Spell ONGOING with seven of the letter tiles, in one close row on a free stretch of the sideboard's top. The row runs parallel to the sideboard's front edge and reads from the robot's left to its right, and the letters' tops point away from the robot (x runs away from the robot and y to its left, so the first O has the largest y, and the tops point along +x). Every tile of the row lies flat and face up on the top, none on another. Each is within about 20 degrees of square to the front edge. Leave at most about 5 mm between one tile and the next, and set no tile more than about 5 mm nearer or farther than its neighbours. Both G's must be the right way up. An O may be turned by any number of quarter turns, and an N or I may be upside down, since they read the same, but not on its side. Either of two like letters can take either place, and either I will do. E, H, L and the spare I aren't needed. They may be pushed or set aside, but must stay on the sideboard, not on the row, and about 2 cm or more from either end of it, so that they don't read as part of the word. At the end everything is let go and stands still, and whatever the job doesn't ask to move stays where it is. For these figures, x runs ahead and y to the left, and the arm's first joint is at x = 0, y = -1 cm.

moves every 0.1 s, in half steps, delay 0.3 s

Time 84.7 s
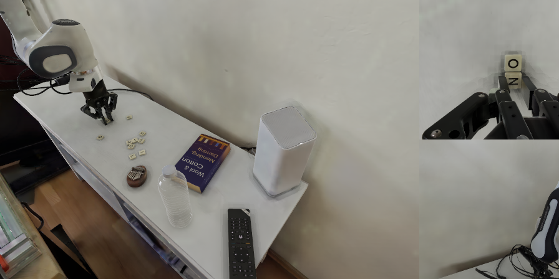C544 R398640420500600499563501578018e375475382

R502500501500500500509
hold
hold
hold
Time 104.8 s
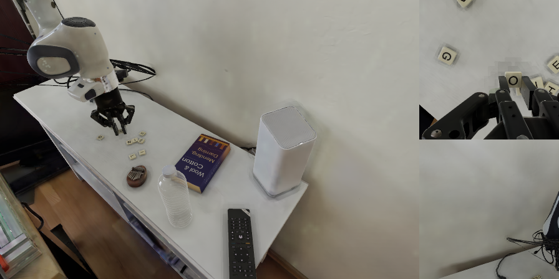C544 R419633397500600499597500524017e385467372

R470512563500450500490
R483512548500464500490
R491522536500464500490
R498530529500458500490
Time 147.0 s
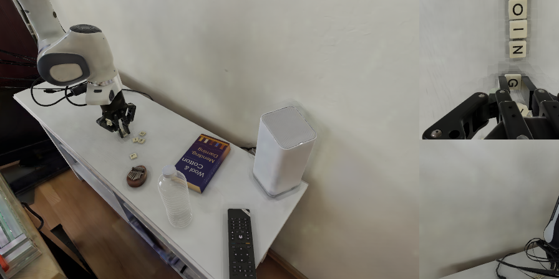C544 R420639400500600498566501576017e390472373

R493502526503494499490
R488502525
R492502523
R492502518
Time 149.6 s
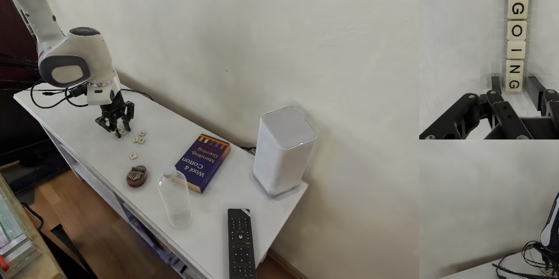C544 R417641404500600499562500578034e389474376

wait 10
R500476500
R500452500
R496410503
R491370504
R478338506
R471362498
R460358494
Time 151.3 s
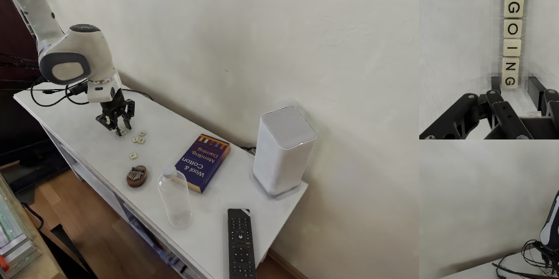C544 R419636406501600499561500579034e385470374

R456370489
R453374490
R458406486
R465438481
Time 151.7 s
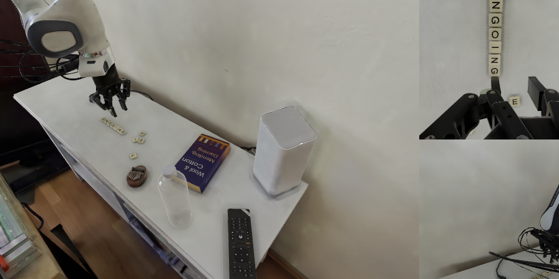C544 R417620410501600500561499579034e375459367

R474466472
R484482471
R488486473
R488486477
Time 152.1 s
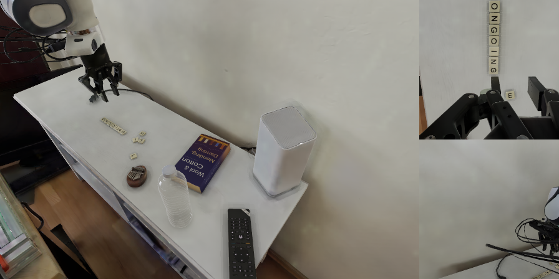C544 R414608412501600501561499579034e369452359

R487486482
R490486490
R491490495
R496494500
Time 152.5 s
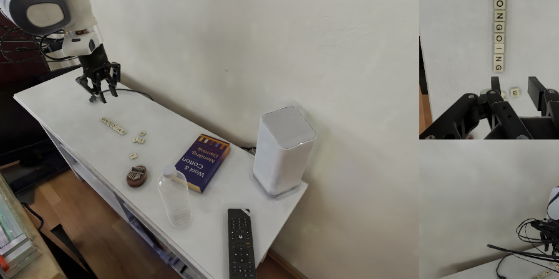C544 R413607409501600499562500579034e369450357

hold
R502504501
R503504502
R503504502
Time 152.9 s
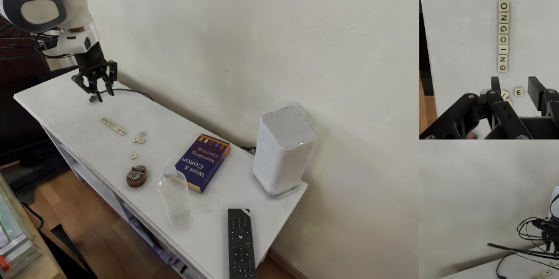C544 R412605408500600500562500578034e369449355

R503504502
R503504502
R503504502
R503504502
R503504502
R503504502
R503504502
R503504502
R504502505
R504502505
R503500504
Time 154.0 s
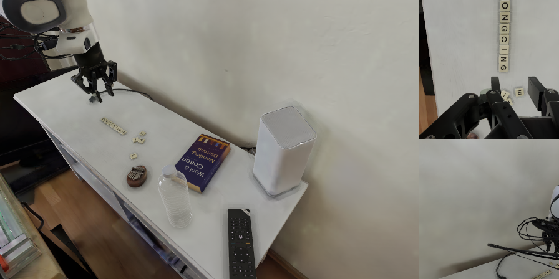C544 R412606408500600499562501578034e369449355

hold
hold
hold
hold
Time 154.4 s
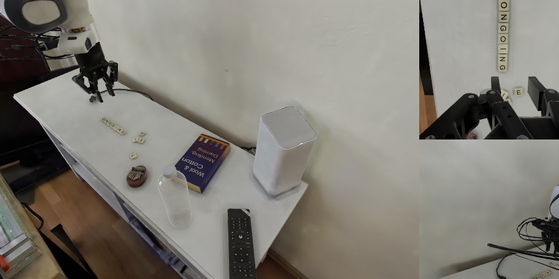C544 R412606408500600499562501578034e369449355

hold
hold
hold
hold
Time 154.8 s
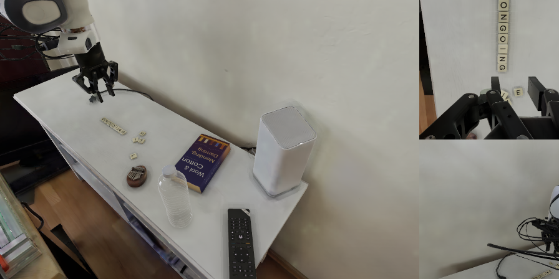C544 R412606408500600499562500578034e369449355

hold
hold
hold
hold
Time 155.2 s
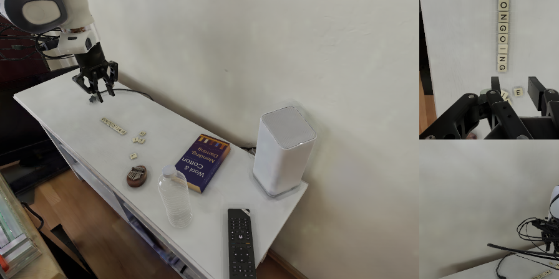C544 R412606408500600499562500578034e369449355

hold
hold
hold
hold
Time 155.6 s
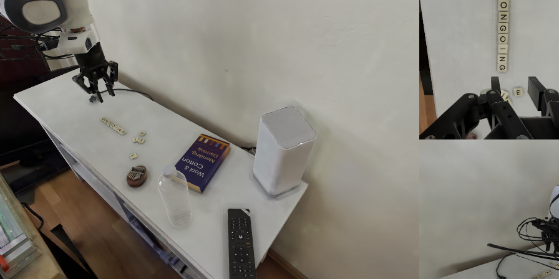C544 R412606408500600499562500578034e369449355

done
